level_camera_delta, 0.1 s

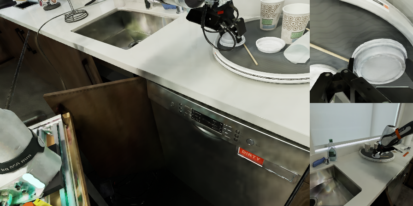R 218 396 741, 32 93 18, -51 1 86, 78. Camera 1207, -12 67 73, 98 17 0

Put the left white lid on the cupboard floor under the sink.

R484478505498476504460
